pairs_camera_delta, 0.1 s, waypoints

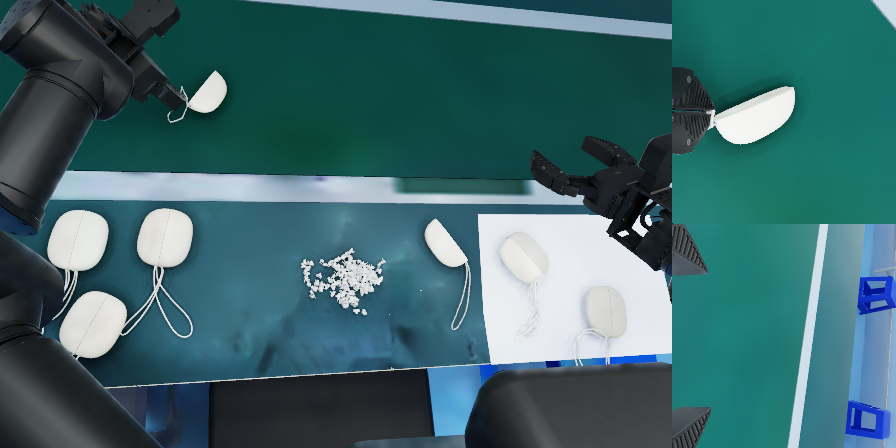R 386 -142 831, -37 -61 70, 93 -27 26, 108. L -286 -224 832, 9 3 100, 67 74 -8, 1. Camera 844, 19 -27 -94

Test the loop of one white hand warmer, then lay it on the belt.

R: position x=+0 y=+0 z=+0 rotation rx=+0.1 ry=+0.0 rz=-0.2 | L: position x=-14 y=+14 z=+13 rotation rx=-1.9 ry=-2.1 rz=+0.1 grip=-1
